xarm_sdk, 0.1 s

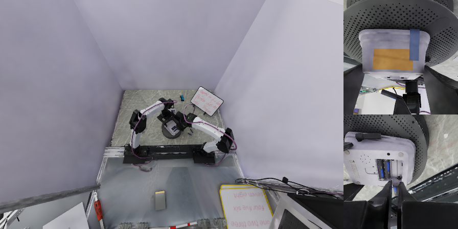R 180 -71 154, 31 5 -95, -70 -66 -26, 10. L 243 8 120, -16 -13 -98, 68 -73 -1, 84. Camera -160 12 972, 50 -3 -87, 1 -100 3
right.set_servo_cartesian([179.9, -71.3, 154.0, -164.6, -9.8, -49.4])
right.set_gripper_position(85)
left.set_servo_cartesian([242.6, 8.4, 119.9, -179.3, 12.2, 42.8])
left.set_gripper_position(742)

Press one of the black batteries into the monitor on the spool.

right.set_servo_cartesian([186.8, -76.0, 148.6, -163.6, -11.7, -51.4])
right.set_gripper_position(0)
left.set_servo_cartesian([244.0, 21.4, 93.0, -174.8, 9.0, 43.6])
left.set_gripper_position(377)
